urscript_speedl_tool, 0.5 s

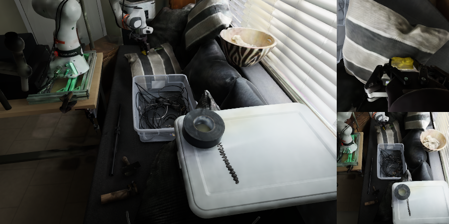R -195 760 1606, 5 100 3, -62 1 78, 75. Camera 624, 0 66 75, 100 0 0

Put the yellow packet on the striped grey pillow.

speedl(in_tool([0.001, 0.000, 0.000, 0.00, 0.00, 0.01]), a=5)
rq_move(0)
